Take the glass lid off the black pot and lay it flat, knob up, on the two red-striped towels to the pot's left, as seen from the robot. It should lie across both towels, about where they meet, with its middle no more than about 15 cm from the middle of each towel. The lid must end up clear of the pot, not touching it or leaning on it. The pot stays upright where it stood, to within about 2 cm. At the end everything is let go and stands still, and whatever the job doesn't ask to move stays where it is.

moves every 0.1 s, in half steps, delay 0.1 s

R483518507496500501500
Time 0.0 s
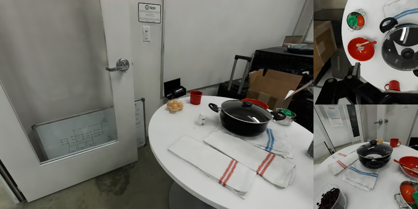C528 R664520412501596527420517443083e698425285

R468536513494500501500
R449554522490500501500
R434564532488502502500
R433562538490502501500
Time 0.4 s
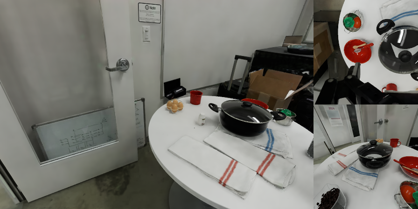C528 R661525412502597524420516442083e696425289

R429564543490502501500
R430564545490504501500
R428566545490504503500
R443548539492504503500
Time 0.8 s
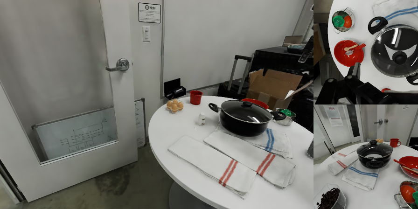C528 R652535415502598518421513440083e690426300

R443548539492504503500
R439550539492504503500
R431558540492504503500
R444546532494504503500
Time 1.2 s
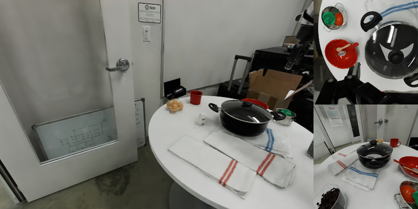C528 R644543418502599514420510440083e684429309

R442552535492504503500
R439554537492504503500
R431560540490502503500
R444548532492502501500
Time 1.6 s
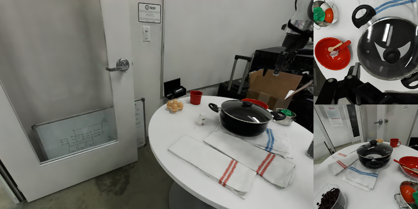C528 R637551422501599510420507440083e678433317

R444556532492502501500
R444560530490504501500
R440568531488504502500
R451552525490504501500
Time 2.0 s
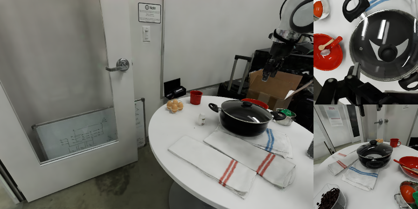C528 R630560425501600507421505439083e672439325

R457554522490504501500
R464552519490504501500
R468548517490504501500
R470544514490504501500
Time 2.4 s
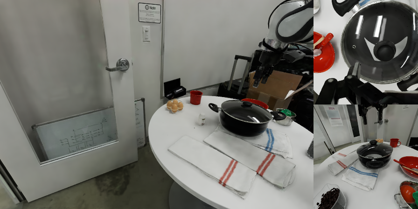C528 R624569428501600504421503439083e668445331

R475534512492504501500
R481526509494504501500
R485522506494504501500
R486518504496504503500
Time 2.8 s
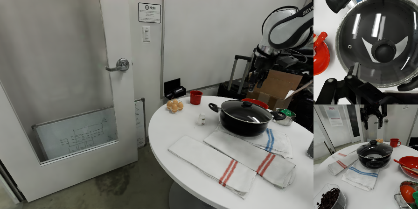C528 R622575429501600502421502439083e665449335

R486516504496504503500
R488516504
R487518506
R487516506
